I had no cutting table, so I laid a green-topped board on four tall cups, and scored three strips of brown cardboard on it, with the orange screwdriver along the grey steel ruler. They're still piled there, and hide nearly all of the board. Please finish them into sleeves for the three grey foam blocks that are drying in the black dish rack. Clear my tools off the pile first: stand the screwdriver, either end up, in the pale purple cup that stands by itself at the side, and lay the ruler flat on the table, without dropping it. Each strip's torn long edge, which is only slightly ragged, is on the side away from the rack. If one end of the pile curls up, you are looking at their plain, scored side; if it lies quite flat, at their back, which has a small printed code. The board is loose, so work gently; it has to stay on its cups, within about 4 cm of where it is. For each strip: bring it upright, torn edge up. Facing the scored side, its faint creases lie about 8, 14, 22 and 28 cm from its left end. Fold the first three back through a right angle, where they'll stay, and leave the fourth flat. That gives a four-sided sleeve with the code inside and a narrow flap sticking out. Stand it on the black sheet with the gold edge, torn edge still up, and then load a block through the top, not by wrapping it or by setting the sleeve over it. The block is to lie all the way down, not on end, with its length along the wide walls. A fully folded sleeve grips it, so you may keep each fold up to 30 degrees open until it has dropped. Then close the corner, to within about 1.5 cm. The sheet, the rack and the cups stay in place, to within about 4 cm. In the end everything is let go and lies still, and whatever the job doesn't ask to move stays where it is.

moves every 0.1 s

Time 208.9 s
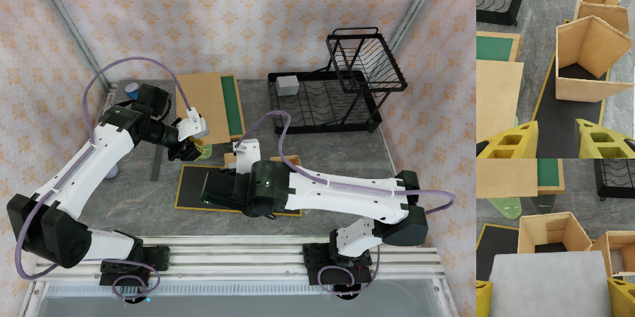C561 R505652326494571570600499509079 L476658347569572513521498402030

R503499500
R501499500
hold
hold
hold
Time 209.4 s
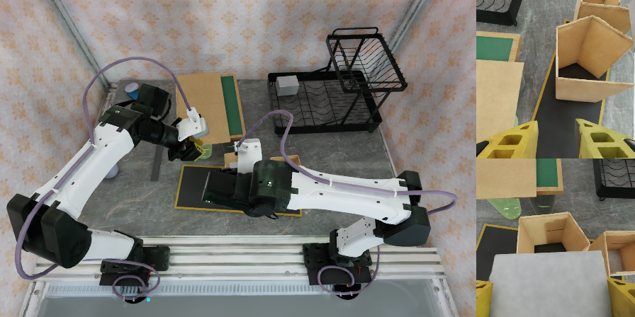C561 R505652326494571570600500509079 L476658347569572513521498402030

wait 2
R498502511
R496503521500499500500
R493504530
R490505533
R487504522499496501500
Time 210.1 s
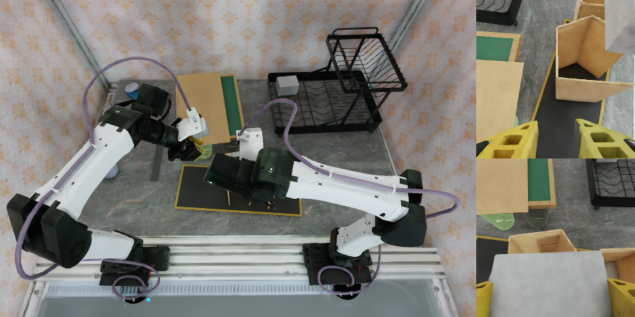C561 R507651335497570571600498507079 L476658347569572513521498402030

R484507518498495501500
R483509516498495501500
R484510518497496501500
R485511513497496501500
R485515508497496500500
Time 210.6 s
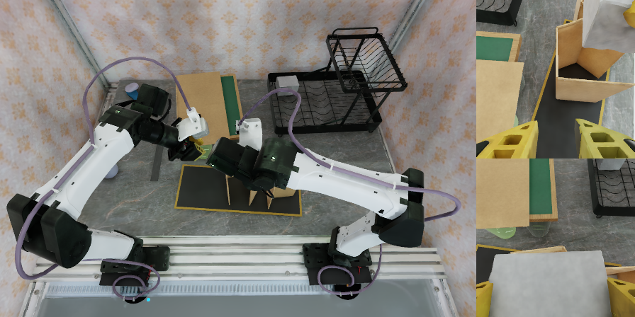C561 R506651340495569572600499508079 L476658347569572513521498402030

R485519505497496500500
R486521505497497500500
R487520505497498500500
R487519504497498501500
R487519504497498501500
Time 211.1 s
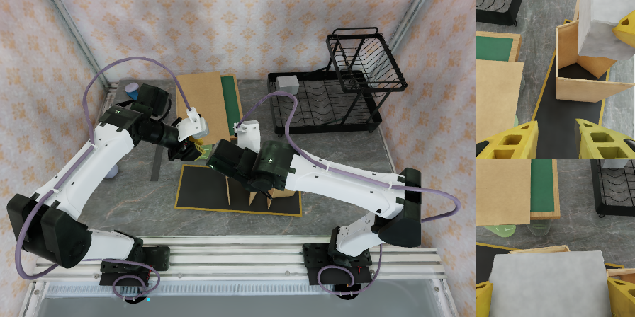C561 R505654341495570571600498510079 L476658347569572513521498402030

R488519503497498501500
R488515504497498501500
R488512503497498502500
R488510503497498502500
R489510503497498501500
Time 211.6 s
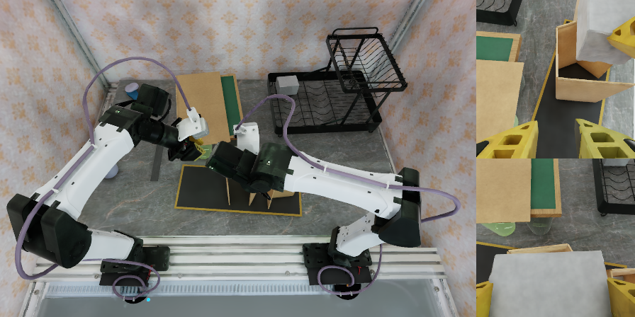C561 R505656341494570571600498510079 L476658347569572513521498402030

R489510503497498501500
R490510503497498501500
R491509502
R493507501
R496504500
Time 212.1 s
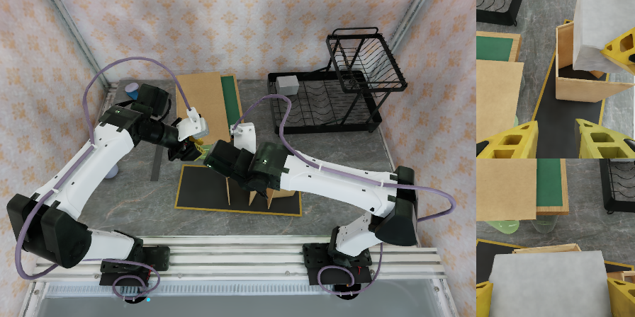C561 R503658342493572569599499511079 L476658347569572513521498402030

R498502500
hold
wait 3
R501502502
R502504503
R501504502
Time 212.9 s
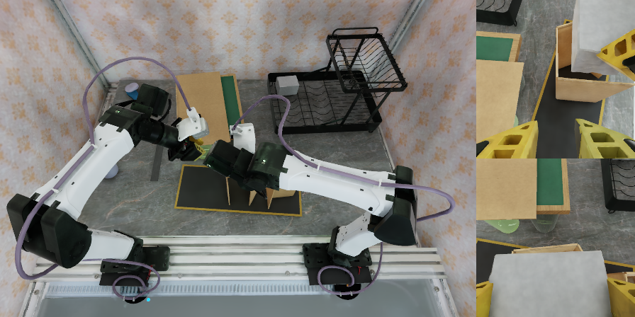C561 R503660342493572569599499511079 L476658347569572513521498402030

hold
R498498500
R499498500
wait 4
R500503500
R500507500
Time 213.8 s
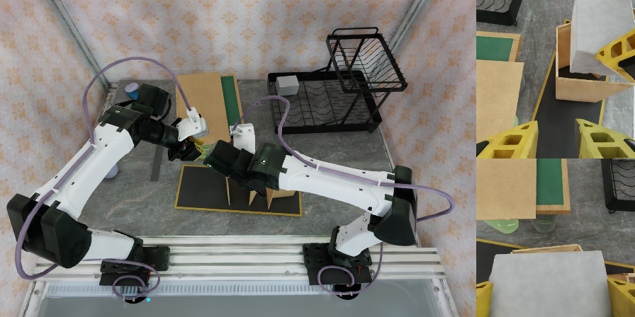C561 R503660342493572569599499511079 L476658347569572513521498402030

R500512500
R500513500
R499511500
R499509500
R499507501
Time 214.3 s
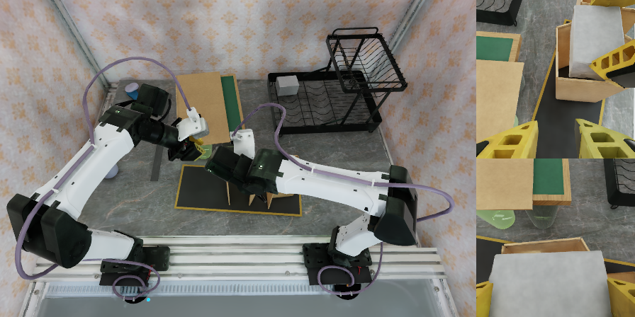C561 R503666342494572569599498512079 L476658347569572513521498402030

R499507501
R499507500
R499507500
R499505500
hold
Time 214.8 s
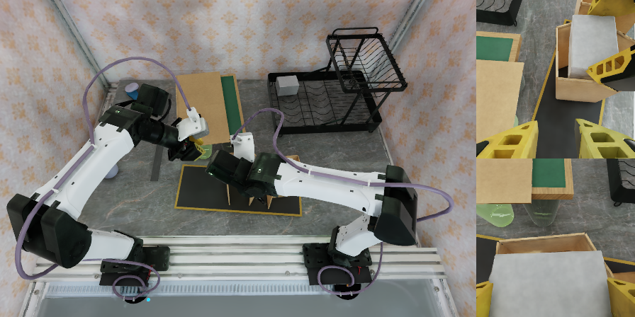C561 R503669342493572569599498512079 L476658347569572513521498402030

hold
hold
hold
hold
hold
hold
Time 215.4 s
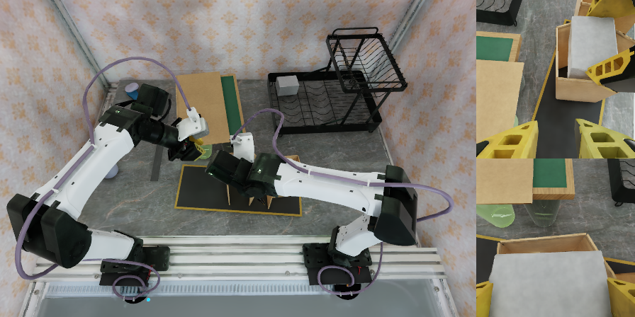C561 R502669342493572569599499512079 L476658347569572513521498402030

R501499500500500500517
R501499500500500500517
R501499500500500500510
hold
hold
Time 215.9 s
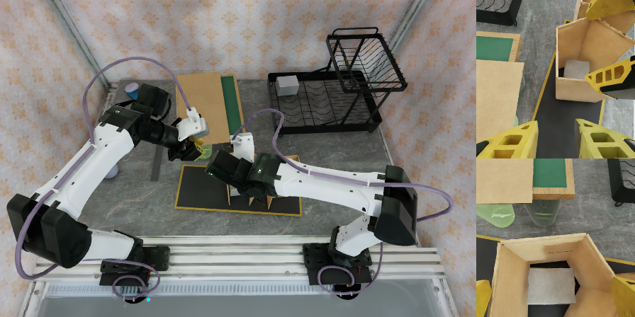C561 R502669342493572569599499512095 L476658347569572513521498402030

hold
R501489500
R500480500
R502475501500497500500
R503472503501494501500
R509478505500487500495
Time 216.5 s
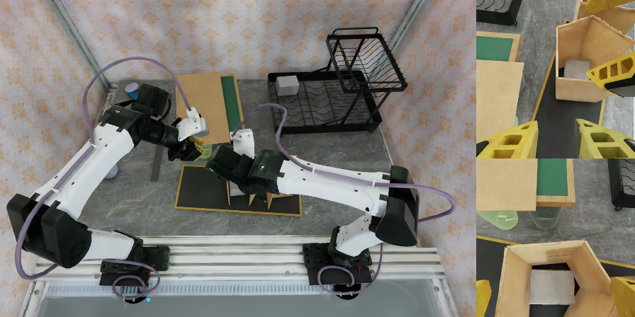C561 R503665343491572569599499515094 L476658347569572513521498402030

R512482506500481500495
R511487507500476500494
R507493506501472500494
R501494506501470500494
R498493506501468501494
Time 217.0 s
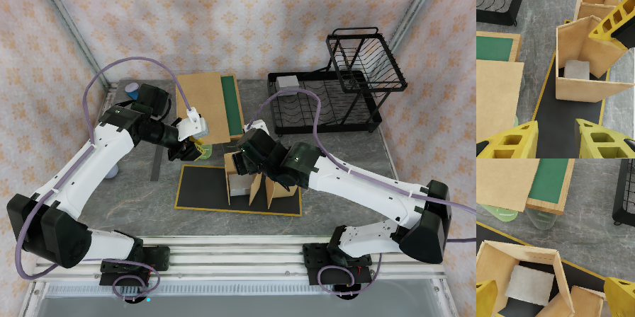C561 R511663347476574563593498538084 L476658347569572513521498402030

R496490506502467503494
R496490505502467504494
R496490503502466504494
R495489502502465504494
R495489501503465504494 L510500493500493500500
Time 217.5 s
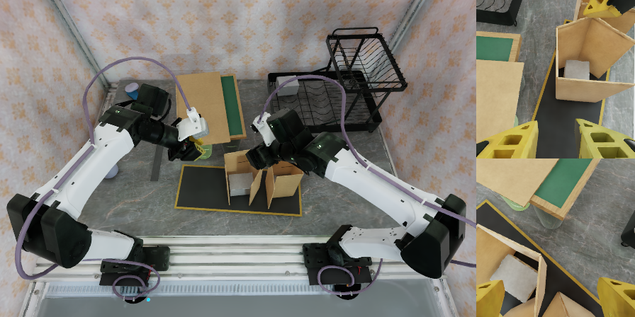C561 R516663351458575551577499564073 L476658347569571514521498402030

R495489500503465505494 L520501487500486500500
R496488500503465505494 L527502481500479500500
R496488500502465504494 L529499481501475500500
R497489500501464504494 L526497488502470499500
R497489499500464504494 L524499493502467499500
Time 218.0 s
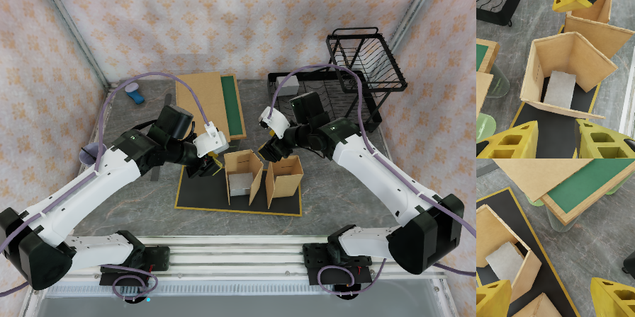C561 R520662355443574535551499586062 L489660336564573523536498407030

R499490497500464504494 L522500494502465499500
R499490495499465504494 L521498496503464498500
R500491494499465504494 L520496497504464497500
R502492494498465504494 L520498497504464497500
R503492492498467504494 L519499499503465498500
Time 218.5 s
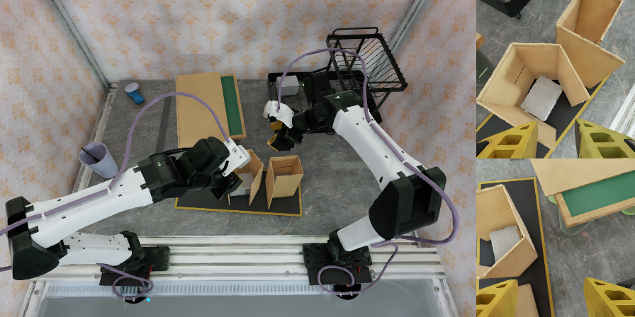C561 R524661360435574514518497598051 L501662326553575540561500421030

R503493490497471504494 L517496502504467497500
R502493487496475505494 L513489505505471496500
R499493486495482505494 L503489507505477496500
R499494487494485505494 L500492505504480498500
R499493489494487505494 L499495503504483500500
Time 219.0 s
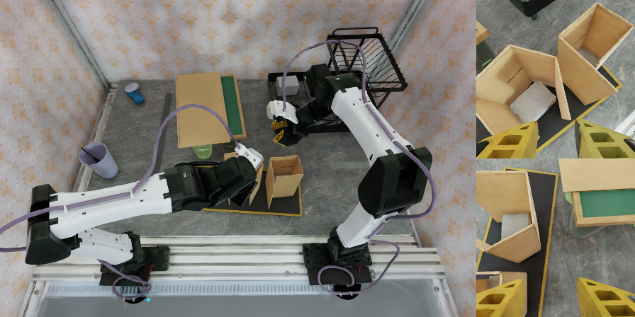C561 R526661360433575499494496600041 L507661325544573553578499437030

R499493492494488504494 L502496500504485500500
R499494492494490504494 L501497500504487501500
R498494491493491504500 L499497501504487501500
R499493491493492505500 L500495501504488501500
R499493492493492505500 L500495500504488501500
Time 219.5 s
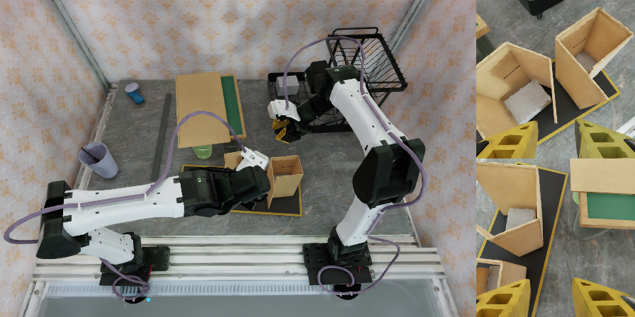C561 R528661361434575493483495598034 L511662323539572557584499445030

R498494492493493505500 L498496501504490501500
R496494491493495505500 L495496502504492501500
R495494491492497505500 L493497503504494502500
R495493491492498504500 L493496504504495502500
R495494492492499504500 L494496503504495502500
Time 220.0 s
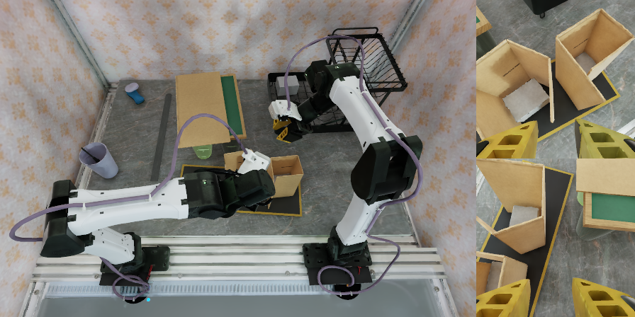C561 R528661360435575489479495598034 L511662323536572559586498449030

R495494493493499504500 L495495503504495502500
R496496493493500504500 L496496503504496501500
R497496494495500503500 L497498503503497501500
R498497496497500502500 L497500502
R500498498 L498501501
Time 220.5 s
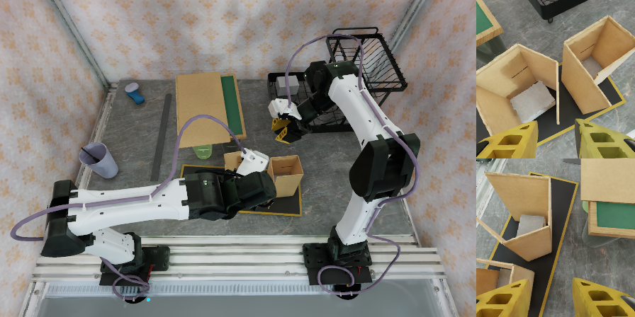C561 R527659358432572485478500598034 L510660324533570563588501452030

hold
hold
hold
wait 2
R486502497 L502504503
R471503493500501500500 L504507507
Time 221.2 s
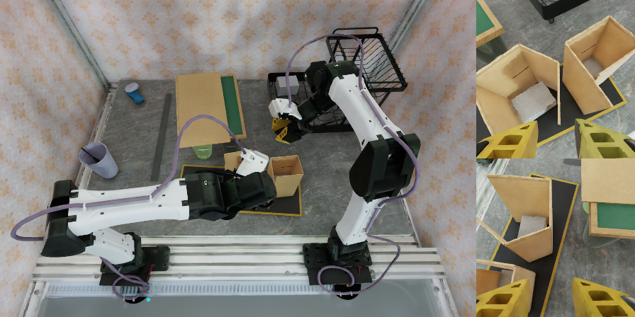C561 R527659358432571484478501598034 L510660324533570563588501453030

R469503493 L505507508
R461503490501501501500 L507507509
R460499492502503502500 L508507512
R465497494503504503500 L508505512500502498500
R462495493504504504500 L509508512500503498500
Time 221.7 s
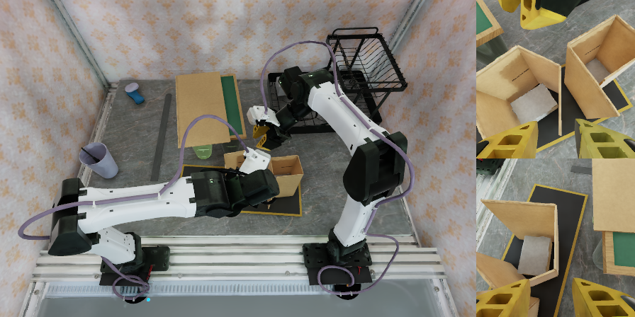C561 R512663354432571480477506597034 L511663326531570564589503454030

R462495494505504504500 L510510512499503498500
R467494495505504504500 L509511510499503499500
R474501497505503504500 L508515509499503499500
R483507501506504503500 L507516507499503499500
R487510502506503503500 L507517507499503499500
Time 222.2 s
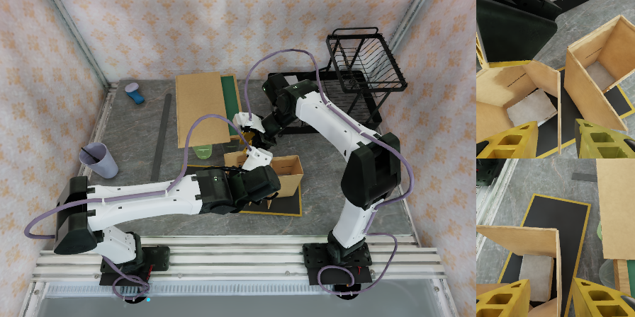C561 R503667351432570480479508597034 L513666329531571563588503453030

R488508502507502503495 L507515507499503499500
R489504502508501503495 L506513506499503498500
R491502503508501503495 L505511505499503498500
R492501502507501503500 L505510505500502498500
R493501502507501502500 L505509505
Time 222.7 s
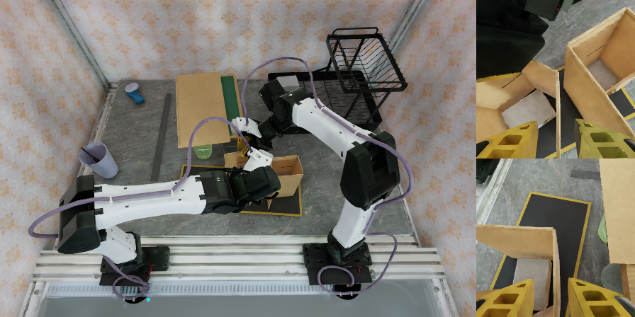C561 R501672351431570481480507598028 L514670330532571563588502453030

R493502501507501502500 L505510505
R493503501507501502500 L504510505
R494501501506501502500 L503509505
R495497502506501502500 L502507505
R495495502507501502500 L502506504
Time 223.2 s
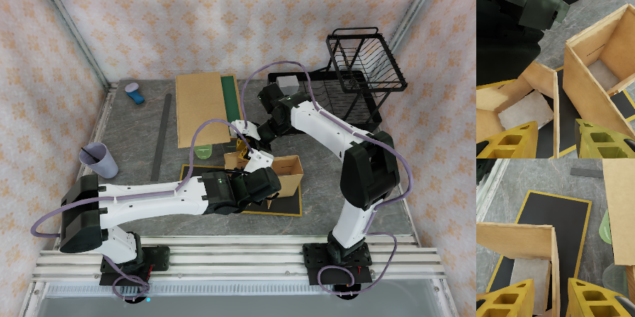C561 R500674351430569481480506598028 L514672331532570563588502453030

R495495501506501502500 L502505504
R496495501506501501500 L502505503
R496494500506501501500 L502504502
R497494501506501501500 L502502501
R498495502505501501500 L502501500
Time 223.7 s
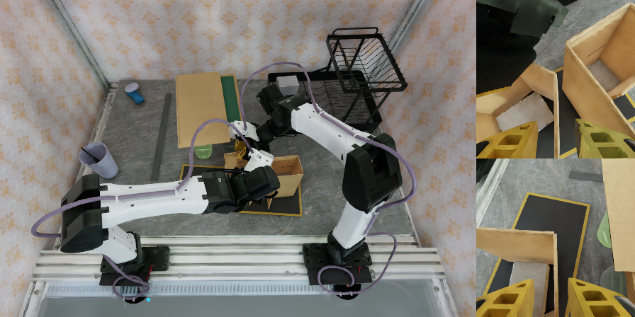C561 R499673351429569484480503598027 L515673331533570563588502452030

R499498503503501500500
R500501502
R501502501
R500502500
hold
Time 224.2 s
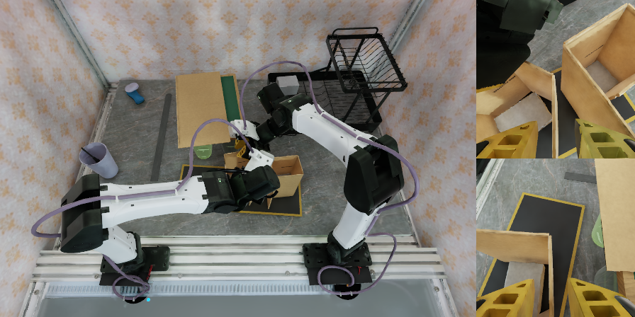C561 R499673352429569486481500598027 L515673331534570562587501451030

hold
hold
R500501499499500500472 L499501500499500500470
R500501499499500500472 L499500500499500500470
R500501499499500500491 L499500500500500500488
hold
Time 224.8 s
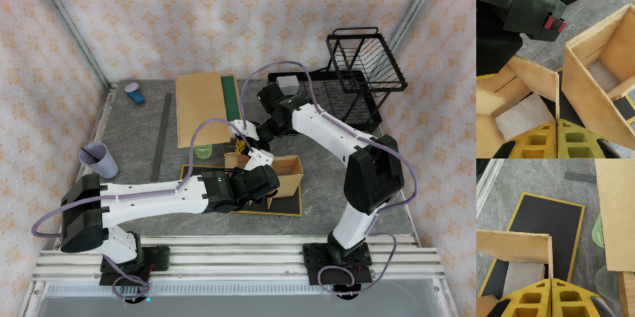C561 R499673352429569486481500598002 L515673332534570562587501451002

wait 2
R500494499 L500491497500508498498
R501488498 L501482495501515497498
R501492496 L500482492501519497498
R501497495 L501483490501521497498
R501497494 L501484490502521497498
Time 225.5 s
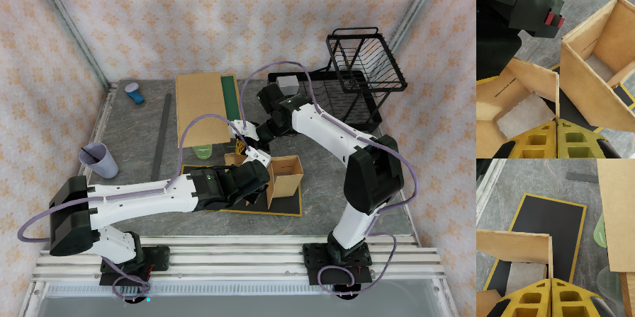C561 R499673351429569485481502598002 L513672331542571556580500441002

R502497492 L503485489502522497498
R502497493 L502485490503522497498
R501497495 L502485491503522497498
R501497498 L501485493503522497498
R501497499 L500485494503522497498
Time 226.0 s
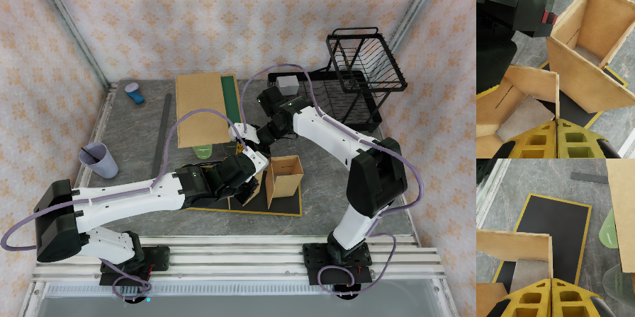C561 R499673348430569484480502598002 L511672330553572546567499425002

R501498500 L499485495504523497498
R501498500 L499486494504523497498
R501498500 L498486497504520497498
L497486499504517497498
L498487498504513497498
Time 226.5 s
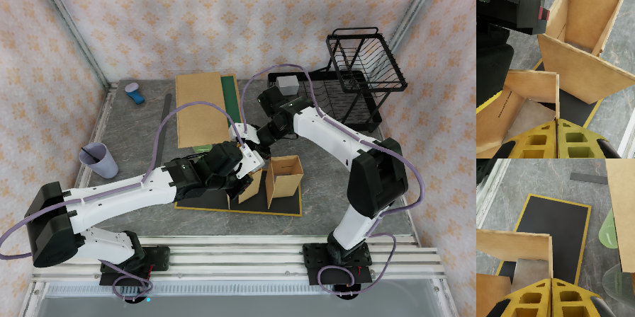C561 R499673348429569485481502598002 L509672331560572535551499414002

R501499500 L499490498503509497498
L500492498502506498498
L500495499502505499498
L500498500501504499498
L500500501501504500498
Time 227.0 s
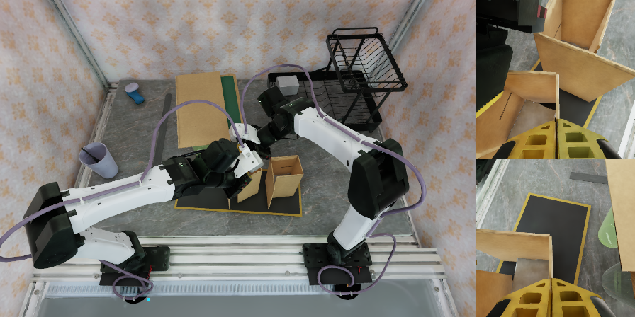C561 R500673348429569485481501598002 L509672331562571532546499411002

hold
hold
hold
hold
hold
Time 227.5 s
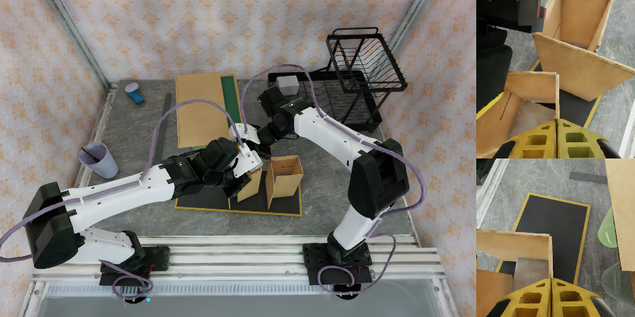C561 R500673348430569486481501598002 L509672331563571531545499411002

hold
hold
hold
R500501500 L497500500500505500498
R500502500 L495501501500510500498
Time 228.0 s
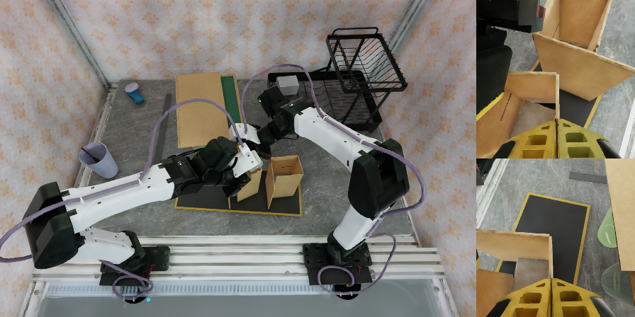C561 R500673349430570486481501598002 L509672331564571530542500409002

R500502500 L493501501500514500498
R500502499 L492501501500515500498
R500502498 L494501499499511500498
R500502498 L494501499499511500498
R500501497 L493501499498512500498
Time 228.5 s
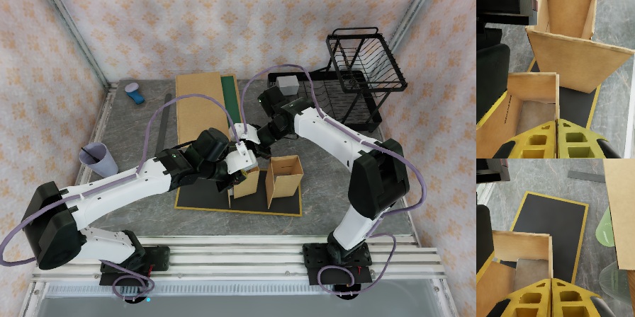C561 R500673349430570487481500598002 L506673333568570520527500404002

R499501497 L494500498498510500498
R499501497 L496500497498506501498
R499501497 L499500497498503501498
R499501498 L500500497498502501498
R499501498 L500500497498501501498
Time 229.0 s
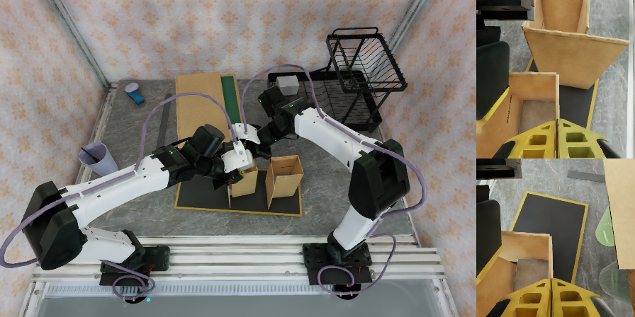C561 R500673349430570487481500598002 L505673333570570516521501402002

R499501498 L500500497
R499501498 L500500497
R499501498 L500500498
L500500498
L500500498
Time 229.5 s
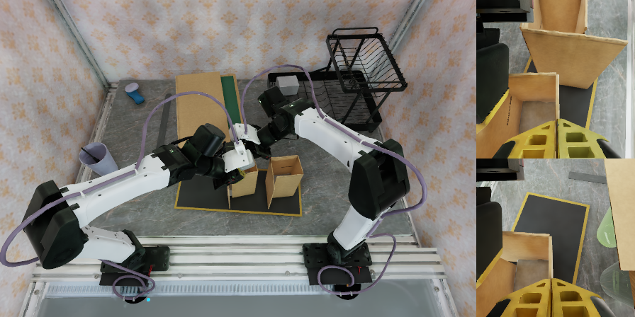C561 R500673349429569486481500598002 L505673333570570515521500402002

hold
hold
hold
R500500501500500500516 L499500499499500500516
R500500501500500500516 L499501499499500500516
R500501501501500500511 L500500500499500500511
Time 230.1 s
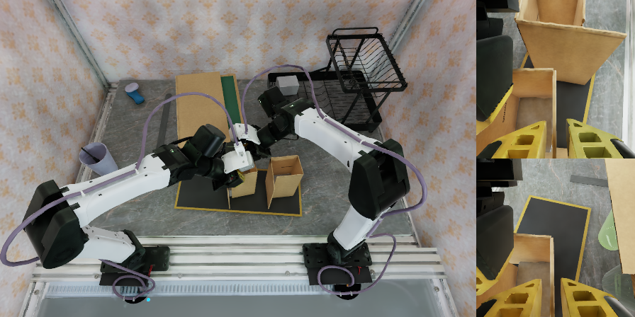C561 R499672348428568485480501598016 L504674332568572513520498402016

R501502502 L502496502
R501503503 L503495503
R501502503 L503494503502500498500
R502494503 L502486503
R502486503 L502477503
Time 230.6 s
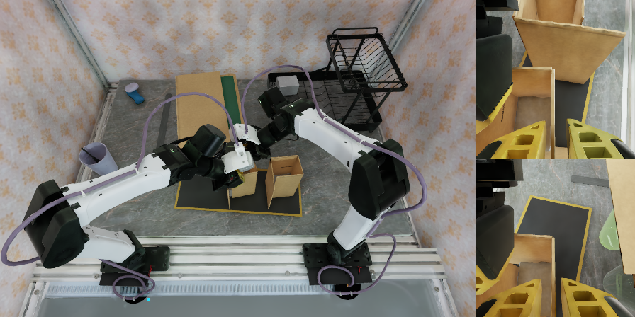C561 R499672348428568484480502598017 L504673332568572512520498402017

R503478503 L501470503
R502471505 L499469501
R503468504 L495472499
R505468503 L493471500
R516474505 L481476508500494497505
